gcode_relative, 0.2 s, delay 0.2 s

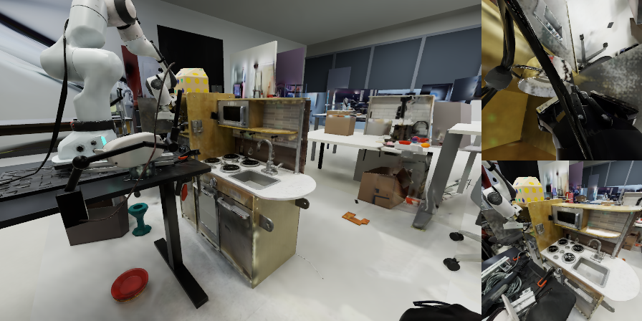R 471 432 260, 43 57 -70, -79 61 1, 5. Camera -49 -955 404, 60 74 -29, 78 -63 0

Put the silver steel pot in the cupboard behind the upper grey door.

G91 G1 X3.2 Y0.6 Z-4.9 A0.1 B-0.3 C-0.3 S0.0
